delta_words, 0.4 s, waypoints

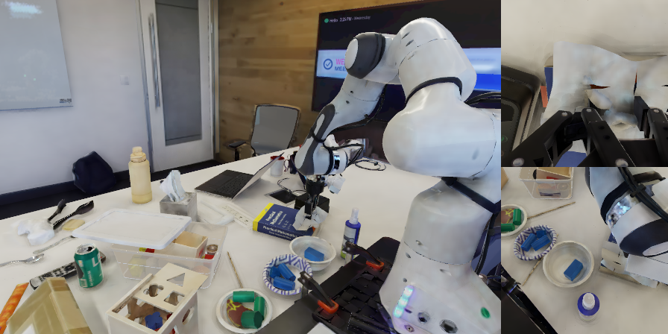R 260 578 1051, -2 100 0, -44 -1 -90, 40. Camera 644, 1 34 94, 100 -3 0

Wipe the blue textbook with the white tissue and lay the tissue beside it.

R right 7 down 7 near 7 tipright 2 close 40
